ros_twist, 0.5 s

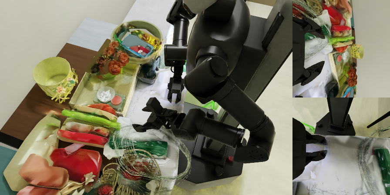R 128 -11 27, -5 24 -97, 98 20 0, 21. L 263 233 173, 80 -11 -59, -15 -99 -1, 92. Camera 14 756 1264, 19 -50 -84, -94 -35 0

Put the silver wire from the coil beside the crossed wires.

right_twist: {linear: {x: -0.016, y: -0.002, z: -0.015}, angular: {x: 0.01, y: 0.01, z: 0.01}}
right_gripper: {position: 0.022}
left_twist: {linear: {x: 0.000, y: 0.000, z: 0.000}, angular: {x: 0.00, y: 0.00, z: 0.00}}
left_gripper: {position: 0.092}
